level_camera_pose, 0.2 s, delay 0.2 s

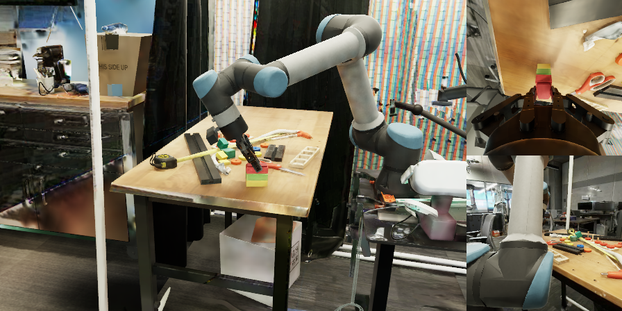R 72 430 1180, 52 85 2, -5 0 100, 30. Camera 497, 0 32 95, 100 -1 0
R518608545552585502495500600030

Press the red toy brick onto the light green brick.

R518609545552586503495500600000
